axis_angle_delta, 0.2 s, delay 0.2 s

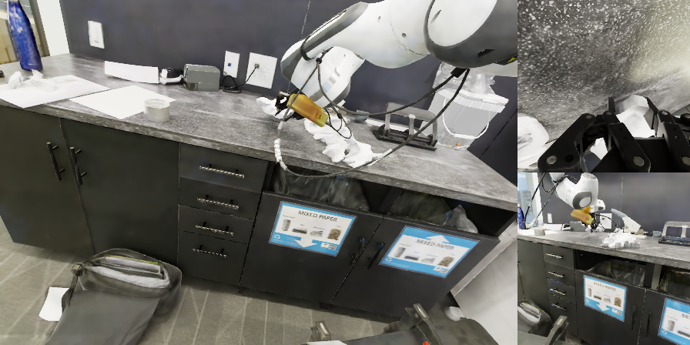R 865 71 68, 59 22 -78, 14 92 36, 39. Camera 26 377 372, 80 -26 -54, -18 -97 18

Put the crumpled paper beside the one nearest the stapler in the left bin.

position: -0.5 0.1 0.2; rotation: -0.62 0.78 0.10 0.7; gripper: 0.0
